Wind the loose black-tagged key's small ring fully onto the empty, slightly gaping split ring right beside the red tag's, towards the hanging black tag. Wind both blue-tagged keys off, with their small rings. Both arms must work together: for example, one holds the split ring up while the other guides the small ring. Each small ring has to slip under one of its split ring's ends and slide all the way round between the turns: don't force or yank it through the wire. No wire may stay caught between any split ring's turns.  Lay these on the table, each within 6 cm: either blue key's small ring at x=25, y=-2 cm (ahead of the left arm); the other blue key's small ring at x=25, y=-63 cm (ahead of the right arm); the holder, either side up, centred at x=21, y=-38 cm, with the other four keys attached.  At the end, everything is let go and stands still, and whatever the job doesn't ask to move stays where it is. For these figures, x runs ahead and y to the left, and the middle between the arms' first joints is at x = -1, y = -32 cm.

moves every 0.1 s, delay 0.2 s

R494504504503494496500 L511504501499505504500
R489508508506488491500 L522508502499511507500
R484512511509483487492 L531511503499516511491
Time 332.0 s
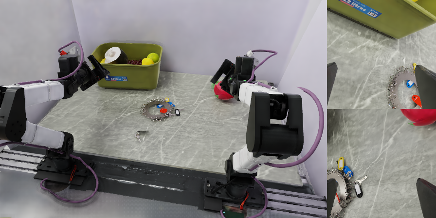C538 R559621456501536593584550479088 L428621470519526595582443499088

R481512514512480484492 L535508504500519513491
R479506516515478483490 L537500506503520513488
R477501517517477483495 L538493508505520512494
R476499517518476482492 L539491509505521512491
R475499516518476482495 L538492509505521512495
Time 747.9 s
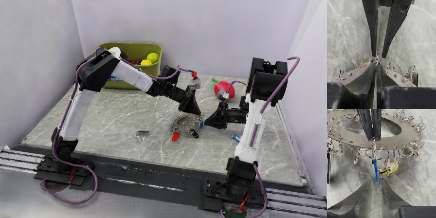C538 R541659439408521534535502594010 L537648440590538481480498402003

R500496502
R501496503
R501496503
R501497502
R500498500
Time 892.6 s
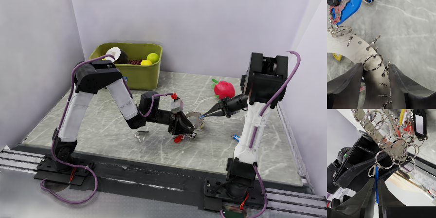C538 R539646433423561519534564431004 L528655422599516495493512401031

R494499487499504498497 L500480508514465492500
R495499490500503499497 L498480513512471492500
R495499491 L496483515510472493500
R495500491500502499497 L494488515508473494500
R494500490 L494492513507474495500
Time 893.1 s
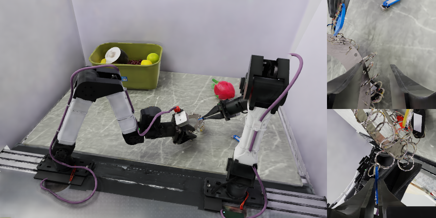C538 R538646428425563520533562429004 L530653415596511524520527406031

R494500490500502498497 L495495507508476497500
R494500491 L495499507509477498500
R494501491500503498497 L496499508510477499500
R496501493 L498496511508481497500
R497501495 L500493513506485496500
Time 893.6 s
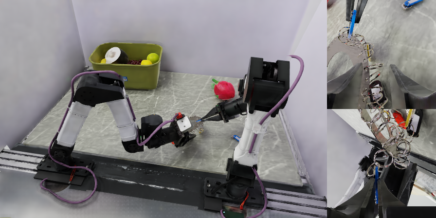C538 R536646426426563521532561428004 L528652414589507544539536415031

R499500498500503498497 L501491514505489496500
R500501498 L502492512503492496500
R500501497 L503494510502493496500
R500501497 L503495508501494496500
R500501498 L503495508501494496500
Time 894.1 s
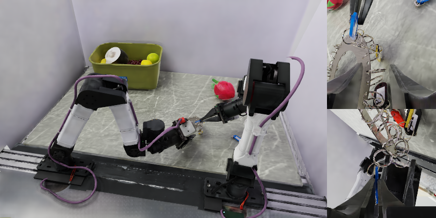C538 R535646425427564521531560427004 L528652415585505552545543422031

L503496508501495496500
L502497507501495496500
L500498504500497497500
L499498503
L500498501
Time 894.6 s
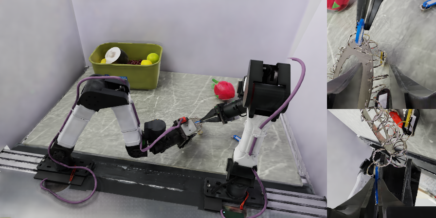C538 R535646424427565523531560426004 L529651416583503556549542424031

hold
hold
hold
hold
hold
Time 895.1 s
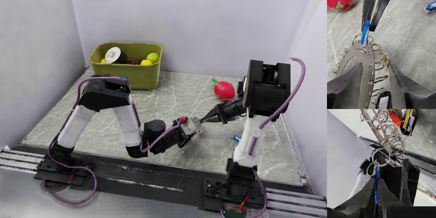C538 R535647424428565523531560426004 L529651417582501557551542425031

hold
R500499501501492501497 L500500500
R500499502502484500497 L500499501
R500499504503477500497 L499499502
R500500503504473501497 L499498503
R500500499503472501497 L499498505
R500500496503471501497 L498498506
R499499495503471501497 L498497507
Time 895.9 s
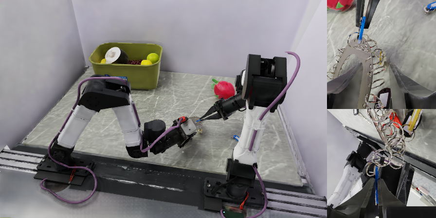C538 R535646427425565511544563436004 L529651417582501557551542425031

R499499494502471501497 L498497506
R499499493501471501497 L499497504
R500499493501471501497 L499497502
R500498491499479501497 L499497501
R501498489498486501497 L499497501
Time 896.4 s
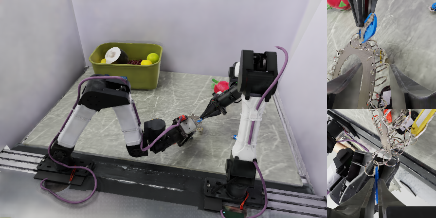C538 R534647429425566490563566458004 L528651419581501558552542426031

R502497489496493501497 L499497501
R502497492496496501497 L499497501
R502498494496497501497 L499497501
R502498495496498501497 L499497500
R501499496496498501497 L498497500
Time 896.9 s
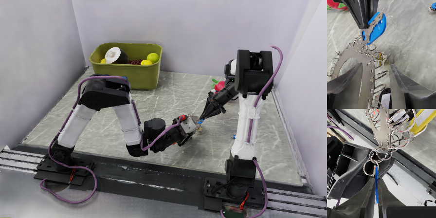C538 R534647427427566482568566469004 L528651419582501557552542425031

R501499497497499500497 L498500500
R500499498 L498503500
L498504500
L499503500
L499503500
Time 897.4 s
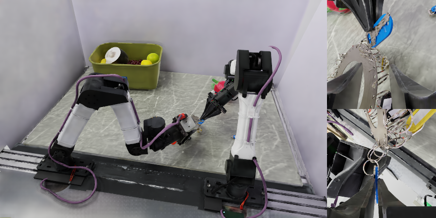C538 R534647426427565478568566468004 L528649419582501557551542425031

hold
hold
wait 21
R501501498500506500497 L499501501498506502500
R501502497500511500497 L499502502496511503500
R501504495500516500497 L499502503493516504500
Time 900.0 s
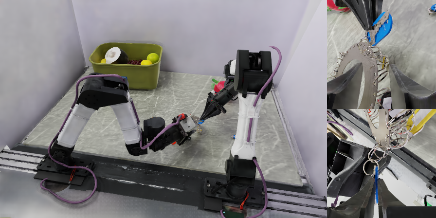C538 R534647426427565478569565468004 L528650419582502557551542425031

R501504497500519500497 L501496502492519504500
R501505501501521501497 L504488498491522502500
R500505503501522502497 L505488495491523502500
R499506503501522502497 L504492493491524503500
R500506504501522502497 L503494492491524504500
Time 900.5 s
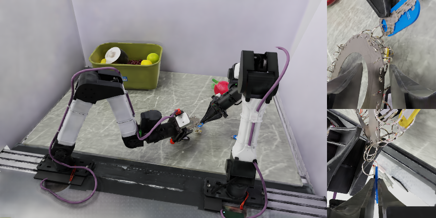C538 R534648423427568490565563458004 L526653422590511543536538415031

R500506504501522502497 L502494492491525504500
R500506505502522502497 L501493493491525504500
R500506505502522503497 L502491493491524503500
R500506506502522503497 L503488494491524503500
R501504508502516503497 L506483493494519500500
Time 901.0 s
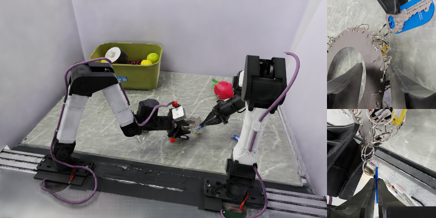C538 R534650421429570509555563444004 L524656424596521518512528405031

R501502510502510503497 L507480492497514498500
R501501510501506503497 L507479492499509497500
R501502507501503503497 L507479494501506497500
R501502505500502504497 L508477497501504496500
R501503504501502503497 L508477498502503496500
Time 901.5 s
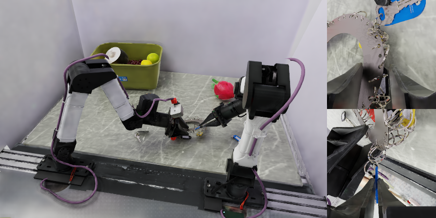C538 R534650421431570520546563438004 L524658423597526502496520402031

R500503503500502503497 L507478499502503496500
R499503501 L504486500501501497500
R499502501 L502496499
L500503500
L499504500
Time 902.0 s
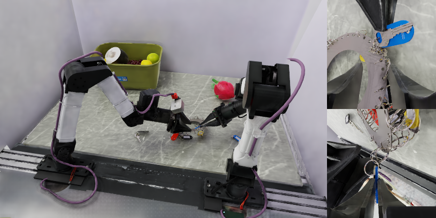C538 R534650423430568522544564437004 L526651422598522499494521402031

L499504500
L500504500
L500503500
L500503500
L500503500
L500503500
L499503501
L499503501
L500503502499506500500
L501503502498513498500
L502504503497520497500
L501504504497523496500
L501503500497526496500
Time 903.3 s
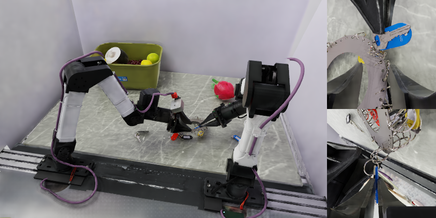C538 R534651423430568522543564437004 L526651423598521494490520402031

L500501495497528495500
L500501494497529495500
L498503494497529496500
L498505492498522498500
L499506490498515499500
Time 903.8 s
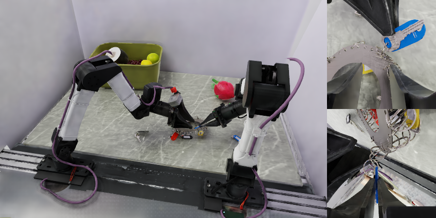C538 R534651423430568522543564437004 L528651426594514469467516407031

L500507489499509500500
L502507490499506501500
L502506493500505500500
L501505495500504500500
L500505495500503500500
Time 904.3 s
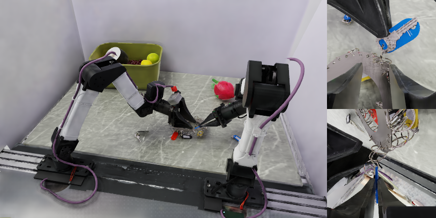C538 R534651423430568522543564437004 L529651426590511457456515412031

L500505496500503501500
L500505496500503500500
L500505496500503500500
L500505496
L500503496
L500500498
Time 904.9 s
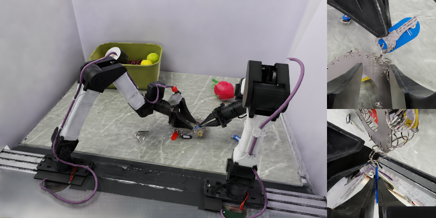C538 R534651423430568522543564437004 L529652425589511456455515412031

hold
hold
hold
hold
hold
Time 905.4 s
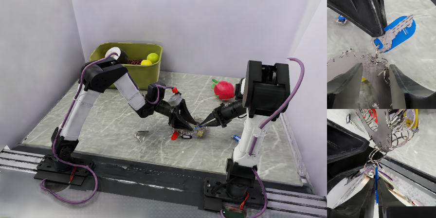C538 R534651423430568522543564437004 L529653425588511454453515413031

L501500499
L503500497
L505500496
L507500495
L506500497
L504501500
L503501503
L502501504
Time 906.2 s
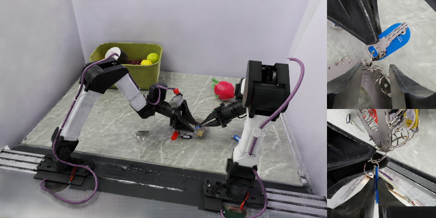C538 R534651423430568522543564437004 L530653422587511452451515414031

L502501504
L502501504
L502501503
L501501503
hold
hold
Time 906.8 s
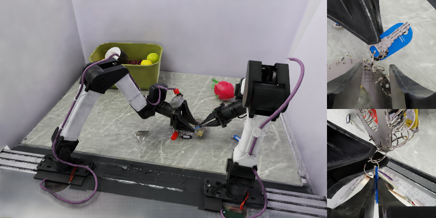C538 R534651423430568522543564437004 L531653423588511454452516413031

hold
hold
hold
L500500499499500501492
L499500499500500501492
L499500499500500501490
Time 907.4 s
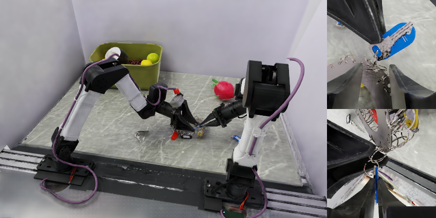C538 R534651423430568522543564437004 L531653423588511455453516413029

hold
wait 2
L499500499500500501507
L500500499500500501505
hold
hold
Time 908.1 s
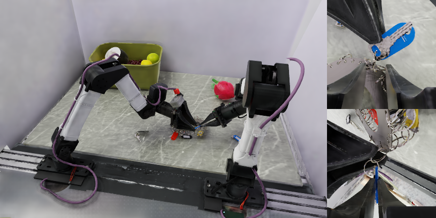C538 R534651423430568522543564437004 L531653423588511455453515413023

hold
hold
L499499500500501500490
hold
hold
